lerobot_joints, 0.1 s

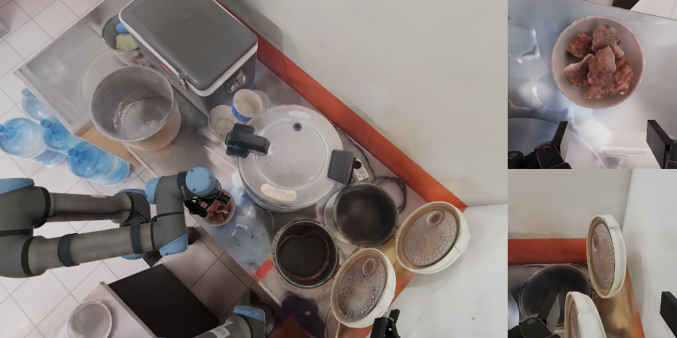R joints 43 -123 107 -122 -52 -31, 466 -377 569, 85 -2 -53, -1 -100 2, 87. L joints 55 -110 124 -103 -90 131, 348 224 210, -1 0 -100, -23 97 0, 70. Camera 365 30 1225, 15 15 -98, 71 -70 0
{"right_j1.pos": 42.6, "right_j2.pos": -122.9, "right_j3.pos": 107.1, "right_j4.pos": -122.4, "right_j5.pos": -51.9, "right_j6.pos": -31.0, "right_grip.pos": 99, "left_j1.pos": 54.9, "left_j2.pos": -110.5, "left_j3.pos": 124.1, "left_j4.pos": -103.2, "left_j5.pos": -90.3, "left_j6.pos": 130.7, "left_grip.pos": 80}

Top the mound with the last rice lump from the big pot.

{"done": true}
